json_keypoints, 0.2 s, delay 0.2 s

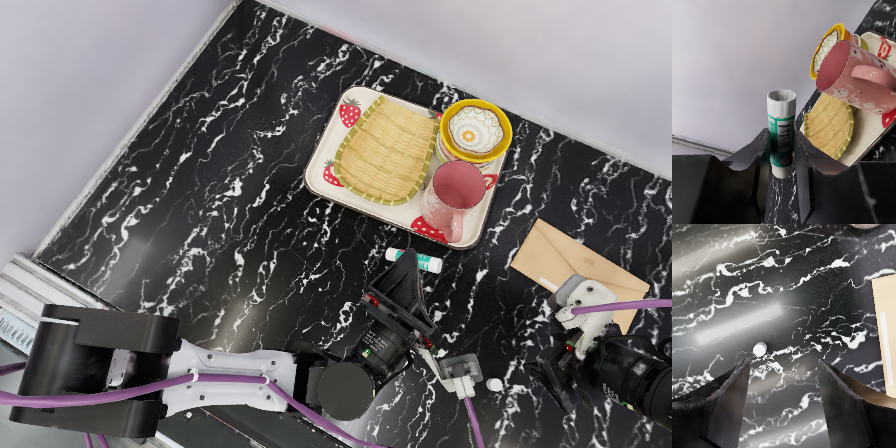R 295 -231 177, 19 61 -77, 95 -33 -2, 55. L 310 -28 203, 98 -19 7, -2 -43 -90, 19. Camera 148 1 766, 28 15 -95, 47 -88 0
{"right": {"points": [272.6, -303.8, 269.4, 260.1, -218.9, 177.6, 330.8, -243.3, 175.8]}, "left": {"points": [192.7, -6.2, 194.7, 310.0, -36.7, 185.4, 310.7, -20.1, 220.2]}}

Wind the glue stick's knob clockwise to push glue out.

{"right": {"points": [302.4, -273.1, 290.0, 274.5, -174.8, 216.9, 348.6, -175.6, 225.5]}, "left": {"points": [193.1, -6.0, 196.3, 310.3, -33.4, 195.7, 310.8, -24.7, 213.7]}}
